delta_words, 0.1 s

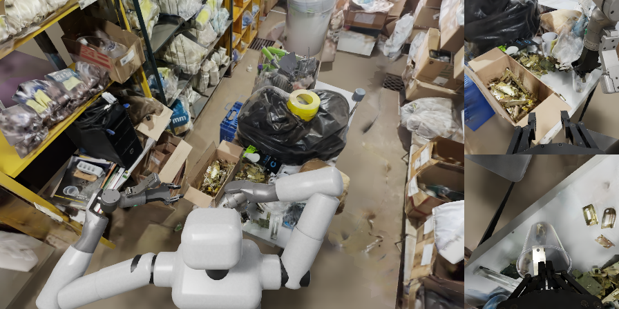R 68 1124 407, 13 99 7, -50 0 87, 1. L -197 954 446, 85 40 34, 37 0 -93, 35. Camera 1199, 1 84 55, 100 -2 0

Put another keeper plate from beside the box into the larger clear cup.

R left 1 down 4 near 2 tipaway 1 cw 1 tipright 1 close 1 L right 0 tipaway 0 open 1
